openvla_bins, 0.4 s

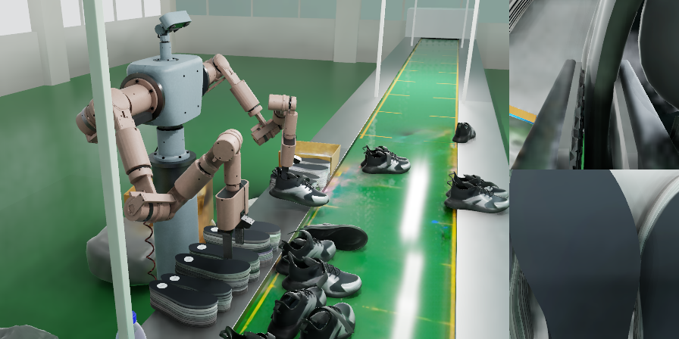R -60 224 1533, 0 94 34, -33 33 -89, 82. L 121 29 2174, -8 86 50, -4 50 -86, 9. Camera 890, 0 -94 -34

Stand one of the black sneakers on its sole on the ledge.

128 128 128 128 128 128 255 91 128 152 130 118 146 0
